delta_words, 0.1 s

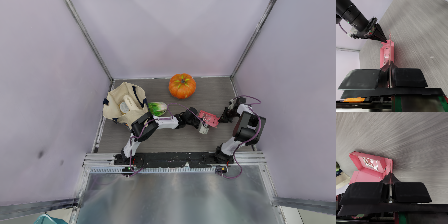R 375 919 444, -27 92 29, 85 37 -38, 1. L 239 870 407, 89 45 1, -32 64 -70, 1. Camera 951, -2 87 50, 100 3 0

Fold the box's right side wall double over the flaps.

R right 3 down 2 near 1 tipnear 1 tipright 1 close 1 L left 2 down 1 away 4 ccw 2 tipleft 1 close 1
